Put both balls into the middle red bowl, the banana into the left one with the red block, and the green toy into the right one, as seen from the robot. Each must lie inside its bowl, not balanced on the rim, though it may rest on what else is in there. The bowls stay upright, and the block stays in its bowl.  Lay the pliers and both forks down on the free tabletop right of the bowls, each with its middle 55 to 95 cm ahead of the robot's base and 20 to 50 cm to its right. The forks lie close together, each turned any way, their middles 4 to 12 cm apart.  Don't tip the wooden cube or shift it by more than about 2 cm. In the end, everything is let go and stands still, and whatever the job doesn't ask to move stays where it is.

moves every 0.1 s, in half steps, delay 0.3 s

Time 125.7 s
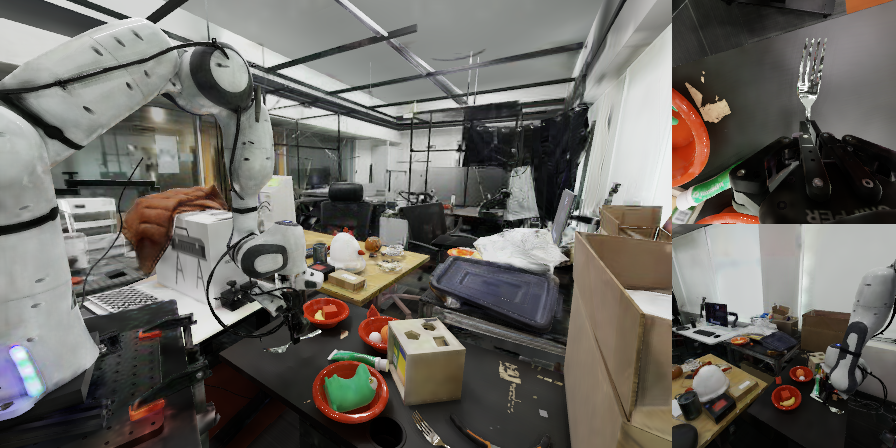C511 R474617424501600502437499577007e440452393

R538446429496522504493
R546462422496526504493
R551478420496528504493
R553490421496528504493
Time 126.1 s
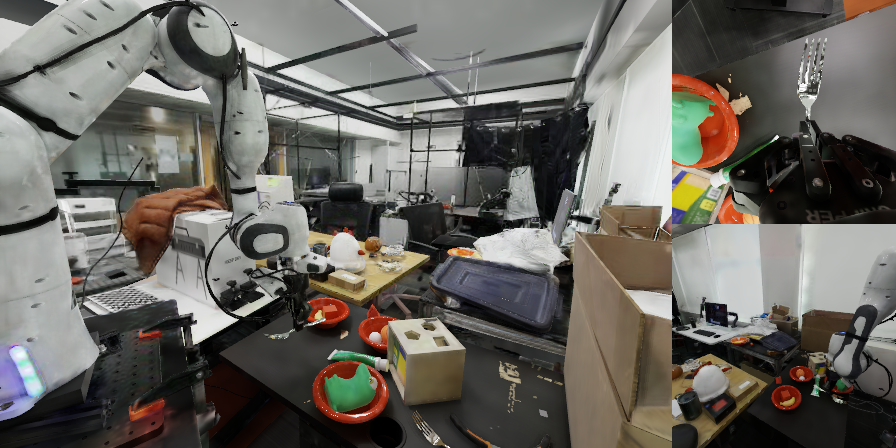C511 R477605420502600502441500580007e436442388

R554496423498530504493
R554500427498530504493
R556500429498530504493
R559500431498530504493
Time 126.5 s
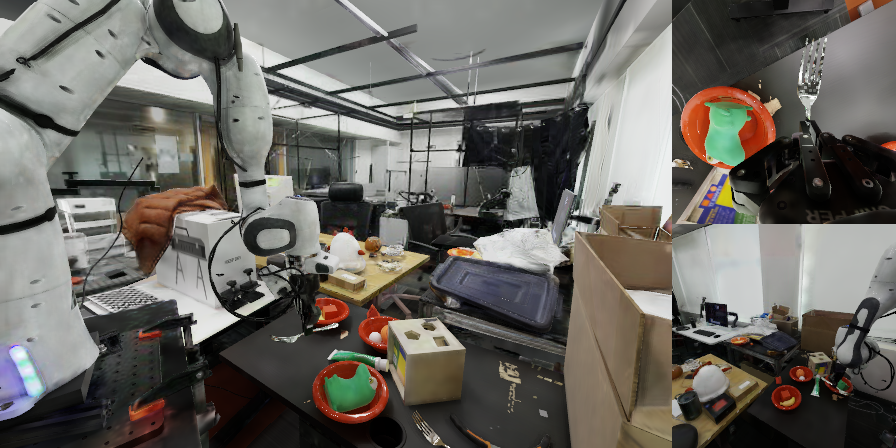C511 R486601406502600501454500589007e438438380

R561500435500530504493e530506462
R565500436500530504493e532508460
R565502434500530504493
R567502436500532504493
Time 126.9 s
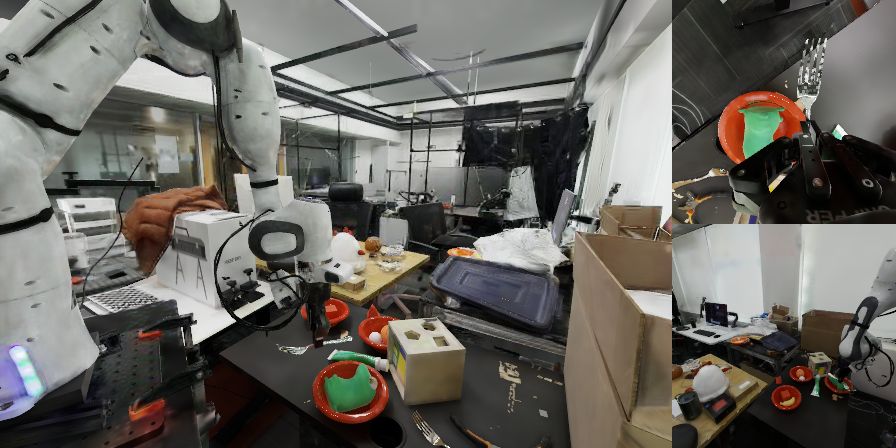C511 R493601394501600500468501595007e442438375

R567504436500532502493
R569508436498532502493
R571510438498532504493
R573514437498532504493
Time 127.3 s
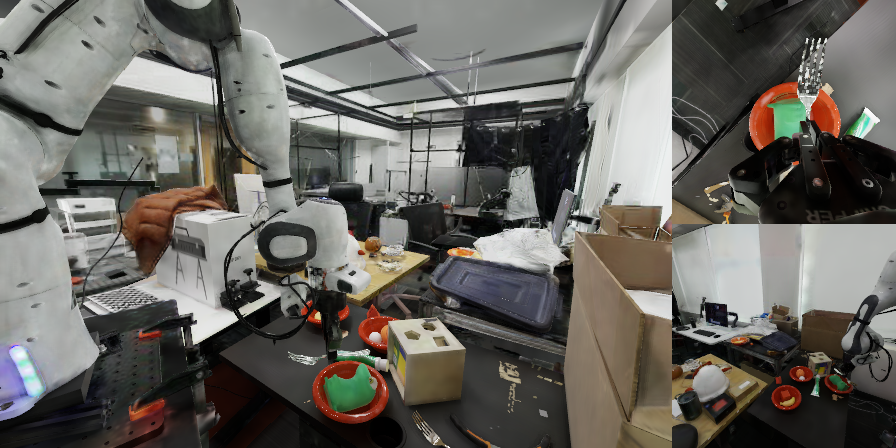C511 R502600383501600500482500598007e446438369

R578516441500532504493
R580520441500532504493
R582522440500534504493
R584522440498534504493
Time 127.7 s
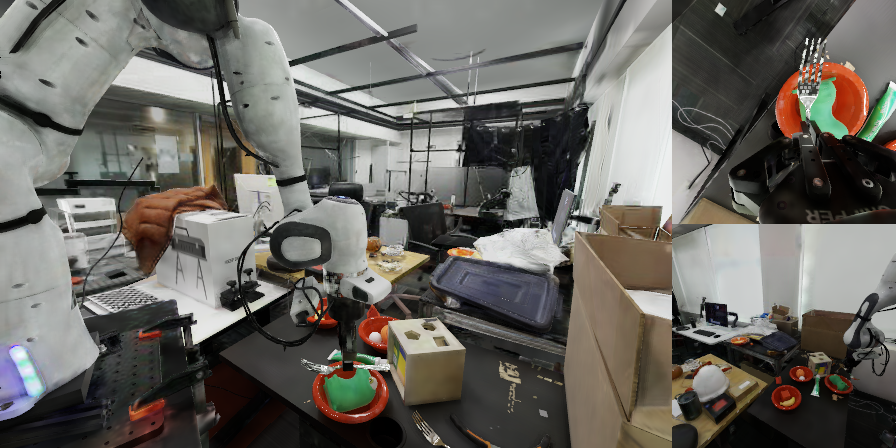C511 R511598372502600500497500600007e449439364

R588522444498534502493
R590522445498534502493
R591524449498532502493
R593524449498532504493
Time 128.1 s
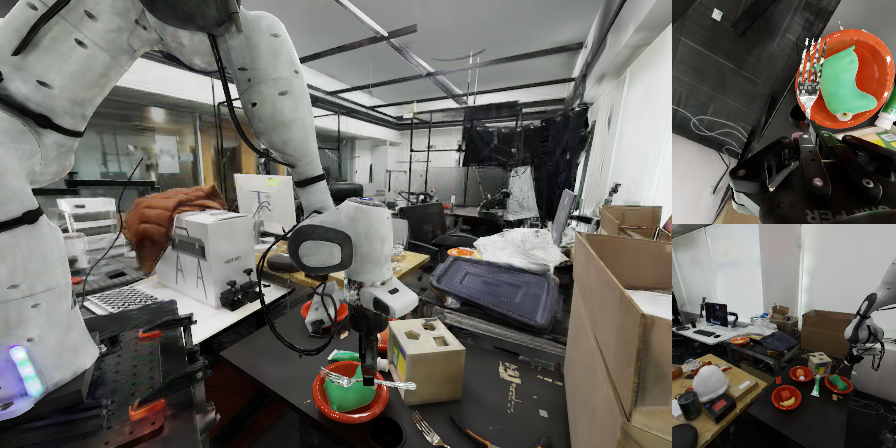C511 R520598362501600501512499599007e452441361

R595524449498532504493
R599524450498534504493
R601524452498534504493
R601526454498532502493
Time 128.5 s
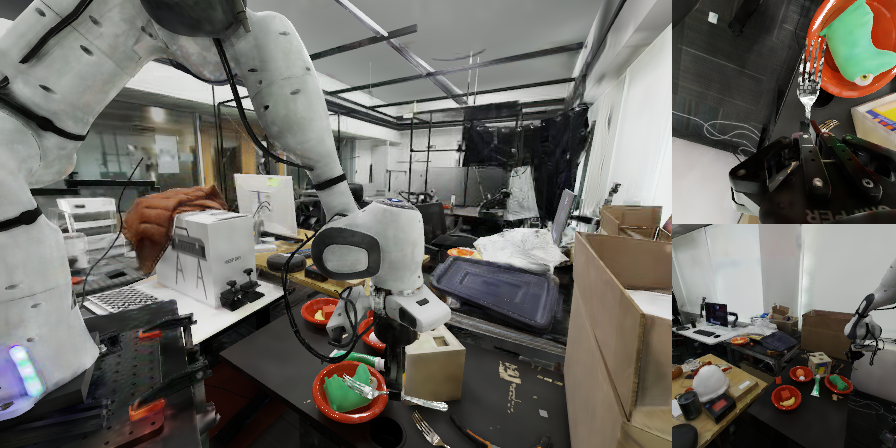C511 R530598354502600500526499597007e455445359

R604528456498532502493
R604530456498532502493
R600544458498530504493
R598556461498530504493
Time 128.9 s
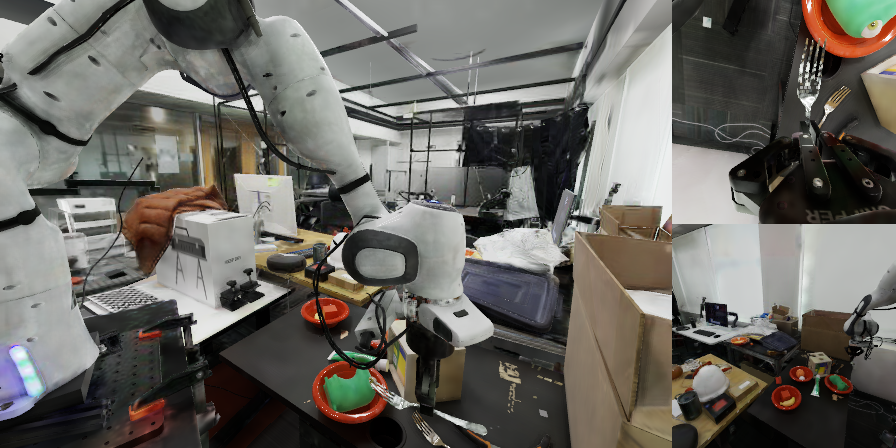C511 R544597346501600501542499591007e460452357

R587578466498526504493
R575596471496520502493
R556614484496514502493
R541620491496510502493
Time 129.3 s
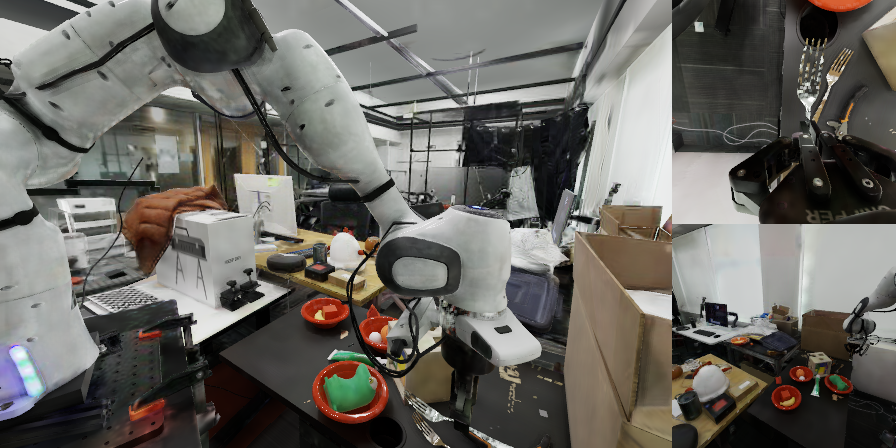C511 R556599339501600501555498583007e464460354

R528596499496506502493
R523586503
R521576506
R521558504
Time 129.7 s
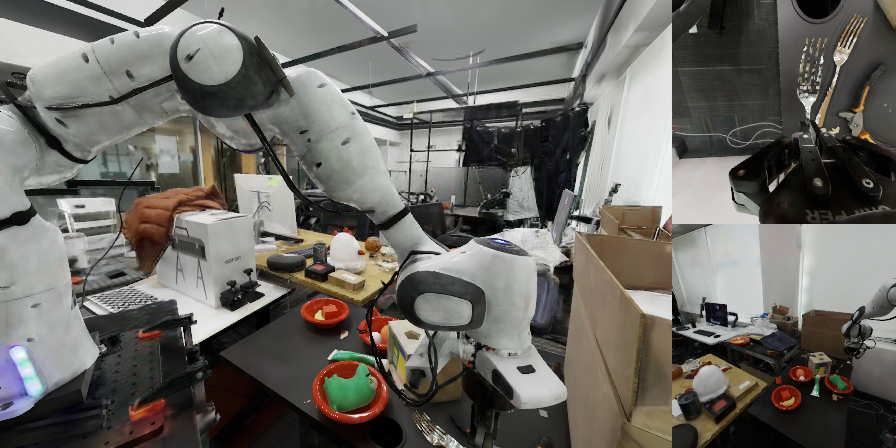C511 R561611336501600500561499579007e468473352

R519556504
R517554504
R513546505
R511546507
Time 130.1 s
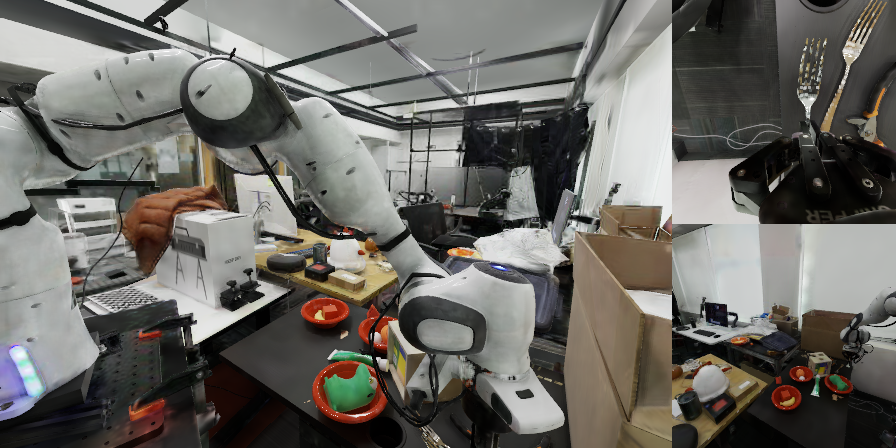C511 R562620336500600500561500579007e470482352

R511542507
R511542507
R511538507
R509540505
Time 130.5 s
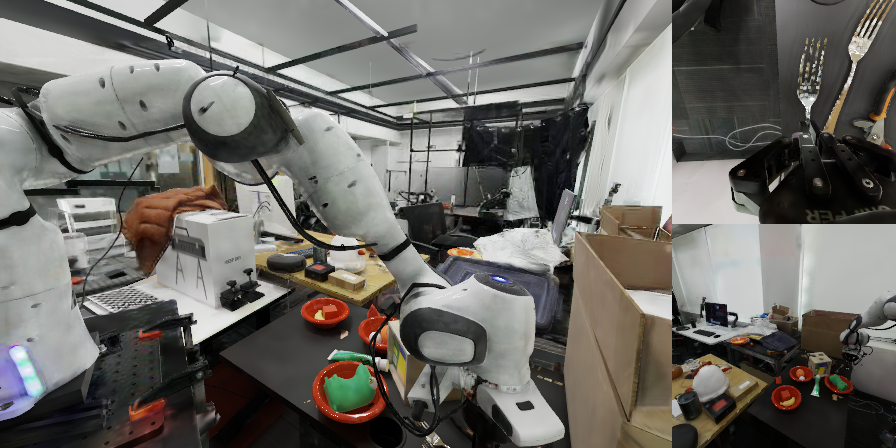C511 R563624336501600499561500579007e470486351

R509540505
R507540505
R507534507
R507530507
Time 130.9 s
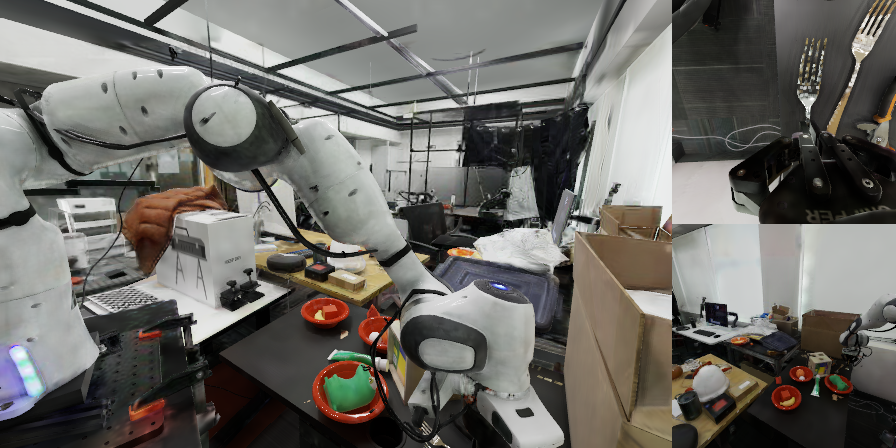C511 R563626336501600499561500579007e470489351

R509524507
R507522507
R507520505500502502517
R505522506500502502517
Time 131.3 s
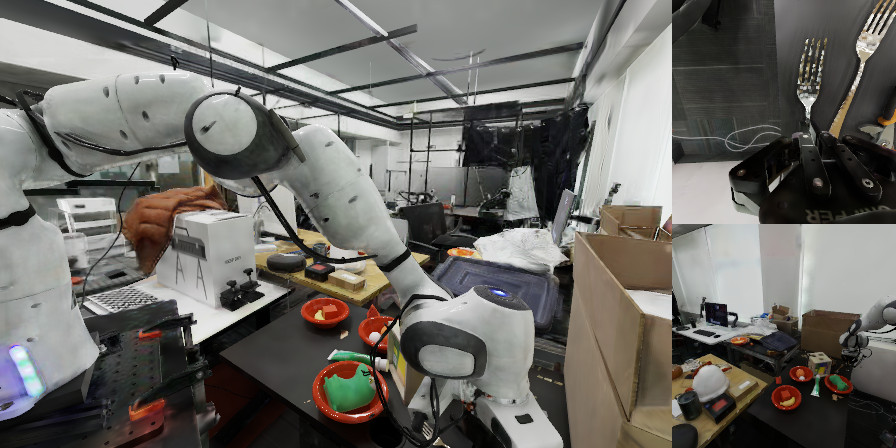C511 R563628336501600499561500579007e470491351

R505520506500502502517
R506514503500500500508
R506504503
R506498501
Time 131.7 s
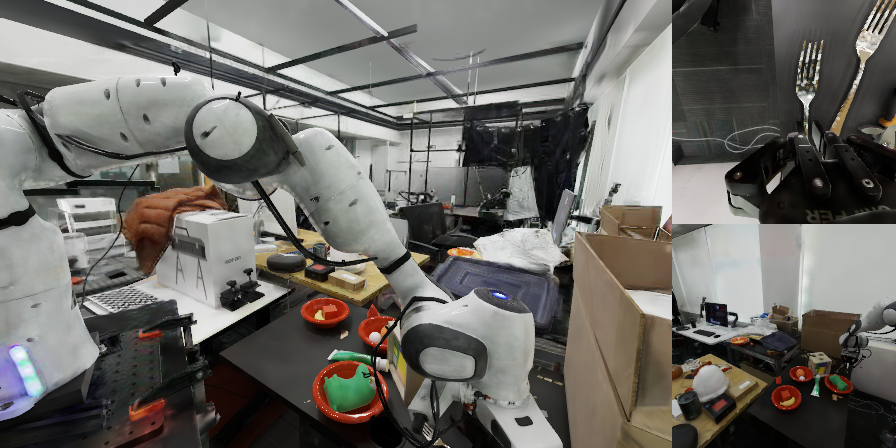C511 R563630336500600500562500579020e470492351

R502494500
R500494498
R498496498
R496496498
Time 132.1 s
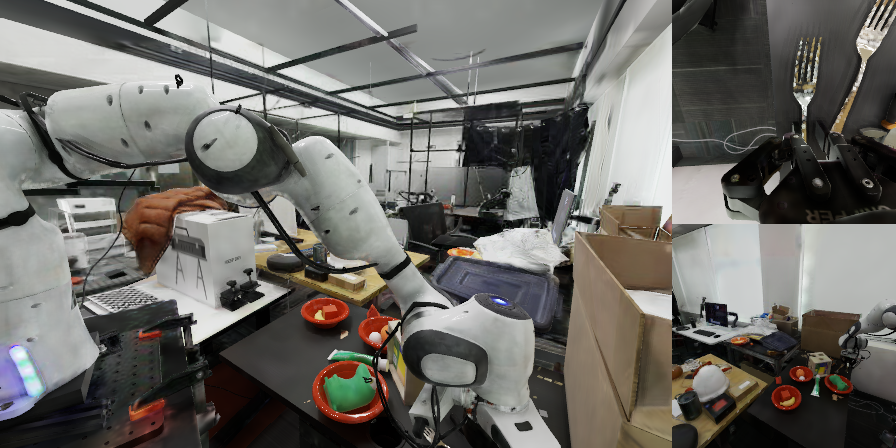C511 R564632337501600500562500578024e470495350

R496496498
R496496500
R496496500
R496496500
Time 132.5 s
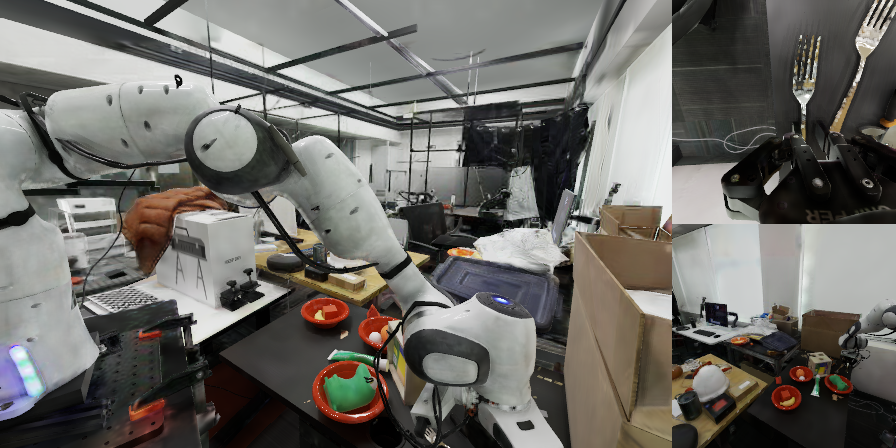C511 R564631337501600500562500579024e470495350

R496496500
R496496500
R496496500
R496496500
R496496500
R496498500
R496498500
hold
R498478498
R500456500
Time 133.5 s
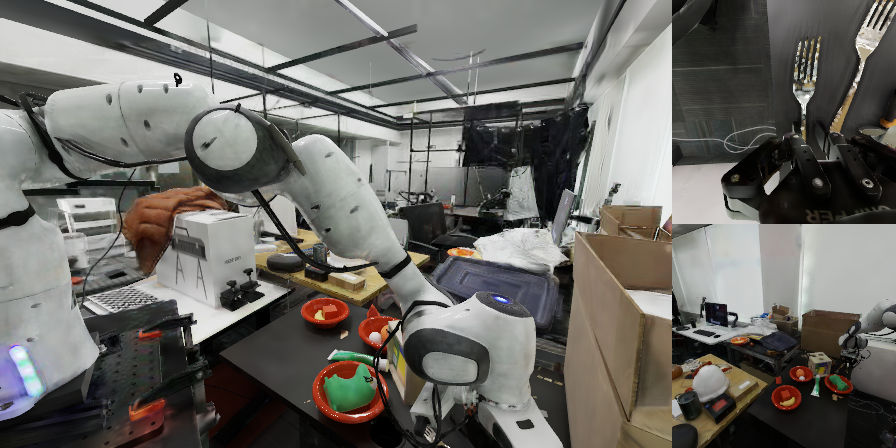C511 R564631337500600500562500579024e470495350

R500432500500500500506
R498414500500500500506
R490408501500498502520
R484408502500498502515
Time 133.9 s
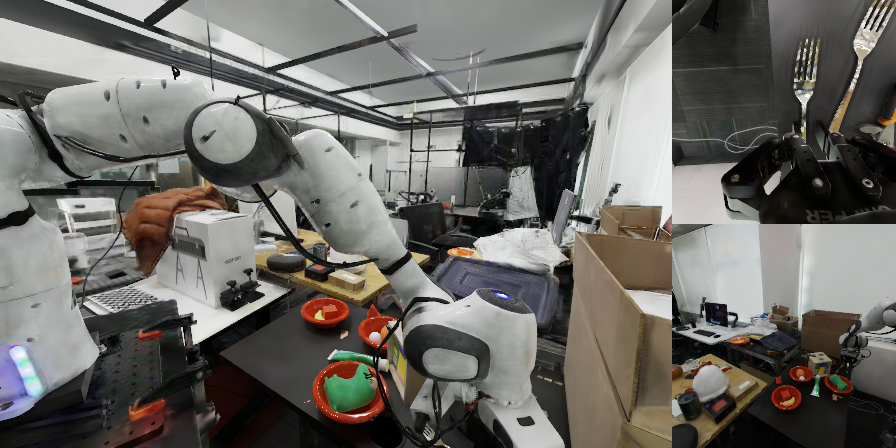C511 R564628336500600500562500578025e470492350

R478410500498496502529
R477414497498496502520
R475414495496496502531
R477416493496494502526
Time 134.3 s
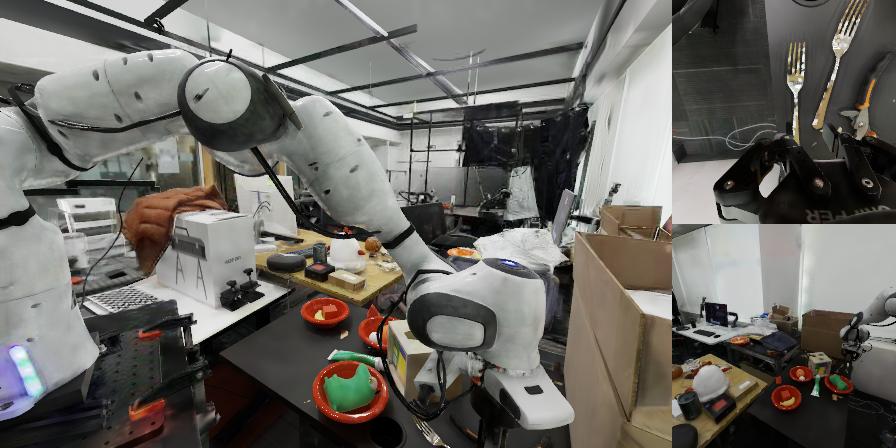C511 R565616337501600501563499577043e470481351

R479422490496494502528
R483428492498494500520
R487450491498496500511
R491472491
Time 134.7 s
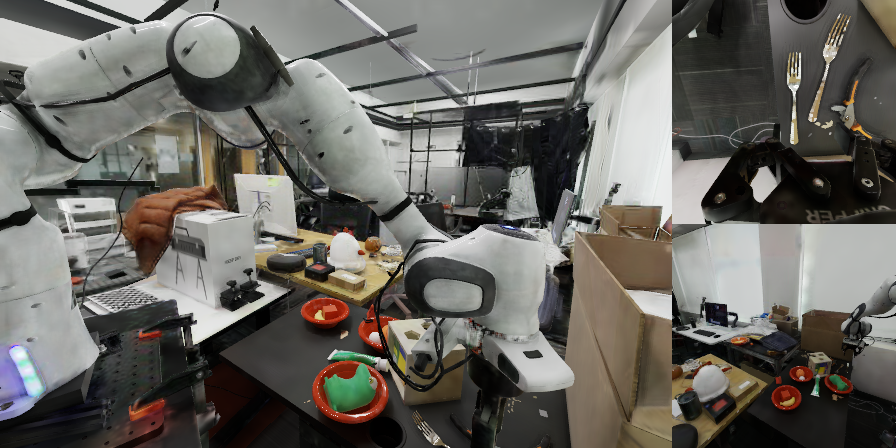C511 R563604337500600501563499577073e468470352

R495488491496494500500
R499498490496494500500
R501502490496494500500
R505500489496494498500
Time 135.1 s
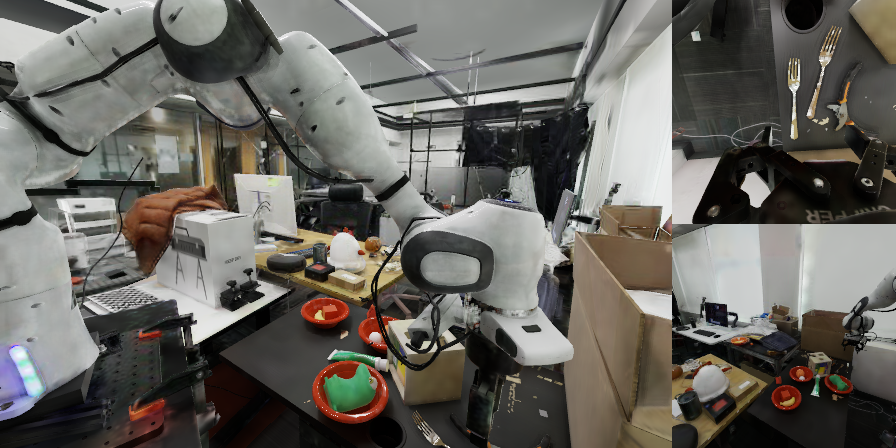C511 R561596337500600502564499577088e465463352

R505500491
R506500495
R506502499
R504504502
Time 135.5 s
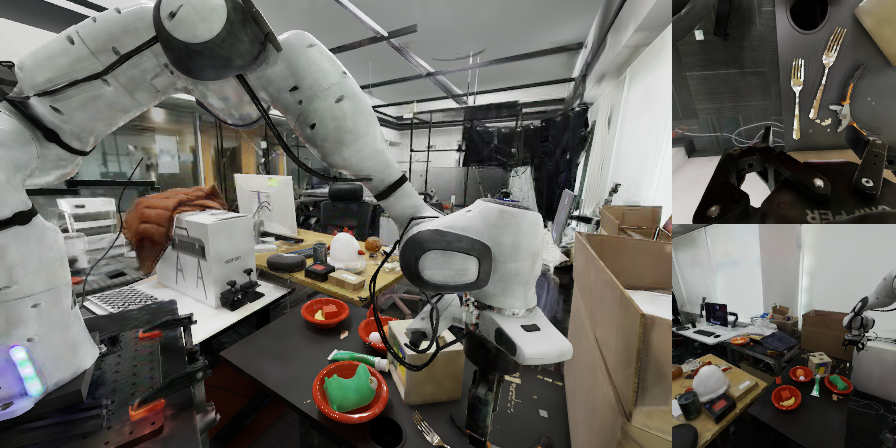C511 R561596336499600500562500578088e465462353

R504506502
R504506502
R504506502
R504504500
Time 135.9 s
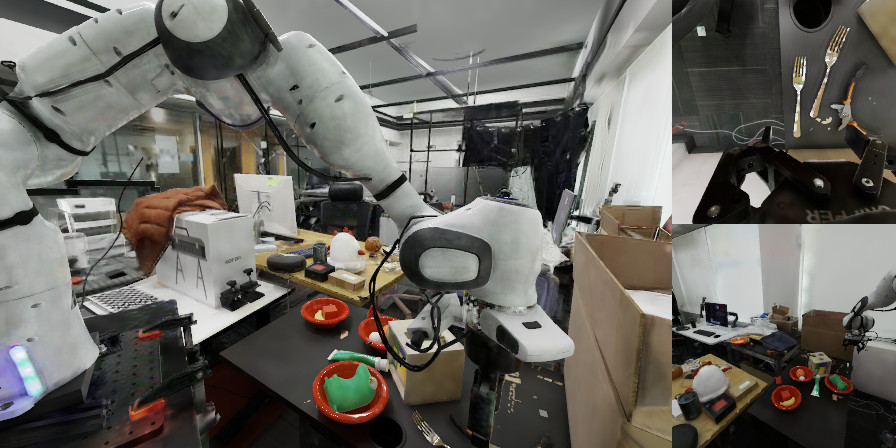C511 R561595336500600499561501579088e465462354

R504504500
R506502499
R506502499
R506500499
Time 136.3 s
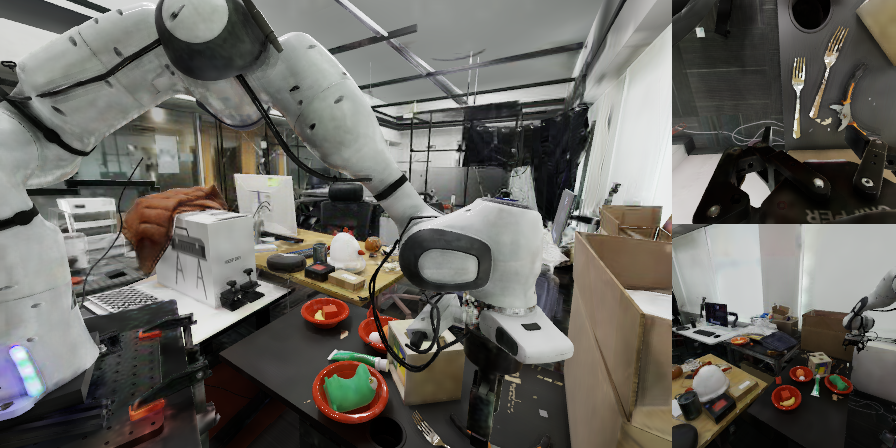C511 R561596336500600500562500579088e465462354

R506500499
R506500499
R504500500
hold
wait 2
